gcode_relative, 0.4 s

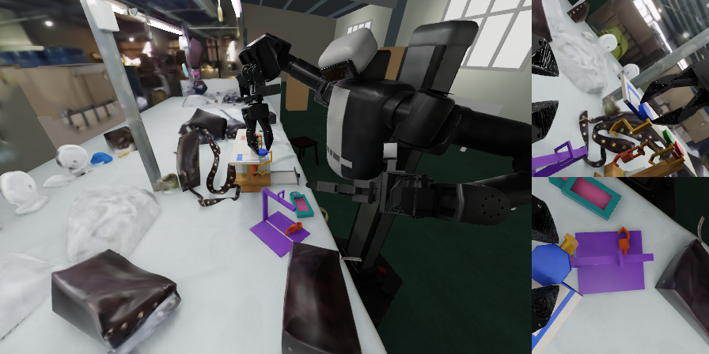R 370 -26 359, -13 22 -97, 88 47 -1, 43. L 263 199 334, 73 -65 -19, -64 -56 -53, 24. Camera 482 658 662, -15 -84 -52, -98 18 -1

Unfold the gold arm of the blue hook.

T1 G91 G1 X24.5 Y0.8 Z-2.5 A0.4 B-0.3 C0.5 S0.0
T2 G91 G1 X0.0 Y0.0 Z0.0 A0.0 B0.0 C0.0 S24.3
